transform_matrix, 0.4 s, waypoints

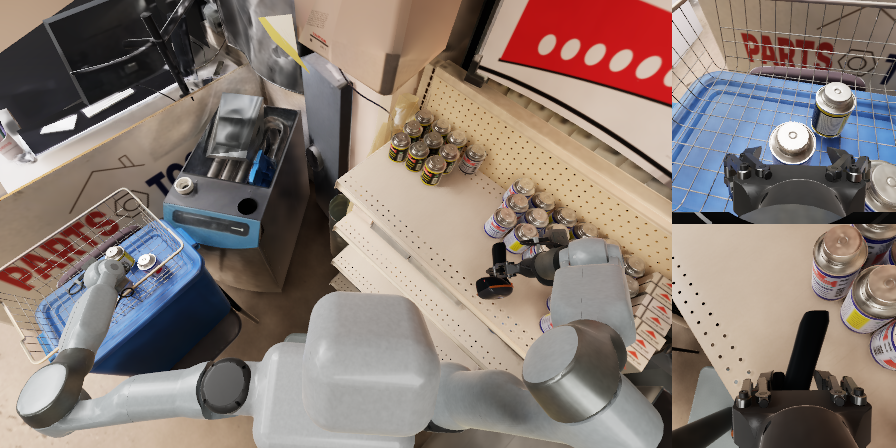R 331 -440 51, 27 16 -95, 17 -98 -11, 54. L 325 805 -198, 22 53 -82, 88 -46 -6, 89. Camera -13 -2 945, 47 2 -89, 5 -100 0
right matrix: 0.947 0.167 0.274 0.331 0.127 -0.979 0.158 -0.440 0.295 -0.114 -0.949 0.051; gripper: 0.054
left matrix: 0.410 0.884 0.223 0.325 0.711 -0.463 0.529 0.805 0.571 -0.059 -0.819 -0.198; gripper: 0.089

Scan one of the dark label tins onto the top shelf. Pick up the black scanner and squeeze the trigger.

right matrix: 0.947 0.167 0.273 0.330 0.127 -0.979 0.158 -0.440 0.294 -0.115 -0.949 0.051; gripper: 0.013
left matrix: 0.412 0.885 0.216 0.328 0.712 -0.460 0.531 0.821 0.569 -0.065 -0.820 -0.237
